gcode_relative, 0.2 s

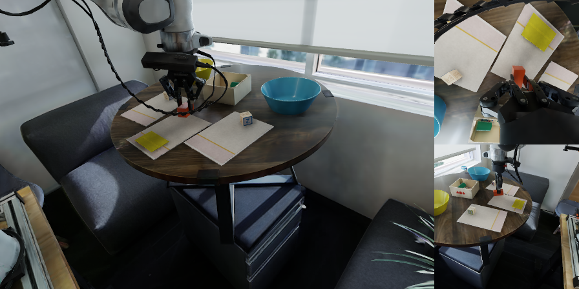R 583 -30 60, -7 7 -100, -51 85 9, 30. Camera 232 -584 382, 51 62 -60, 71 -69 -11

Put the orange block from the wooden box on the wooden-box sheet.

G91 G1 X0.1 Y0.5 Z-4.5 A0.2 B-0.1 C0.0 S0.2
